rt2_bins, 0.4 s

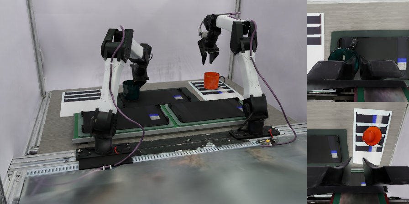R 496 -298 188, 52 1 -86, 0 -100 -1, 37. L 489 86 86, 76 1 -65, 0 -100 -1, 9. Camera -914 343 565, 90 -22 -38, -24 -97 0

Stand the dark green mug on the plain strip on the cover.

0 128 128 128 128 128 128 146 127 128 128 127 130 127 105
